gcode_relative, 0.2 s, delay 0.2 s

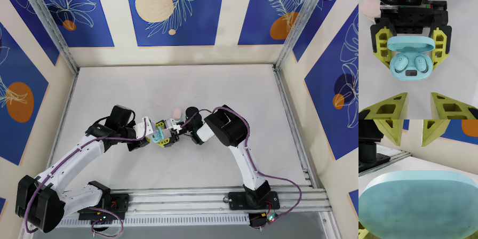R 266 94 79, -33 94 -2, 93 33 19, 58. L 230 128 143, 31 -52 -80, -93 -34 -14, 18. Camera -179 -9 961, 52 0 -86, -2 -100 -1

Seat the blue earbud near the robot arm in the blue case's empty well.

T1 G91 G1 X0.0 Y0.0 Z0.0 A0.0 B0.0 C0.0 S17.9
T2 G91 G1 X-0.4 Y0.0 Z0.5 A0.1 B0.0 C0.0 S17.9
